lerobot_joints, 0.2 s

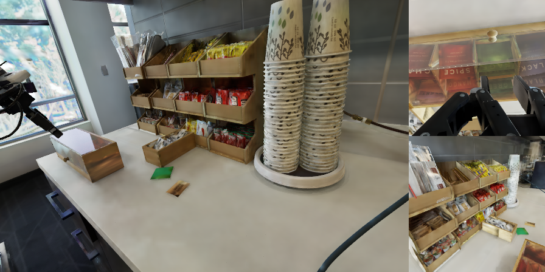R joints 23 -23 28 -153 -22 145 73, 333 310 143, 43 -5 -90, 10 100 -1, 37. Camera 208 -504 329, 66 65 -38, 66 -75 -12
{"j1.pos": 22.9, "j2.pos": -23.2, "j3.pos": 27.9, "j4.pos": -153.4, "j5.pos": -21.7, "j6.pos": 145.2, "j7.pos": 73.0, "grip.pos": 41}

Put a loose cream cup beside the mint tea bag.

{"j1.pos": 18.5, "j2.pos": -20.3, "j3.pos": 28.6, "j4.pos": -145.2, "j5.pos": -23.6, "j6.pos": 138.9, "j7.pos": 75.8, "grip.pos": 42}
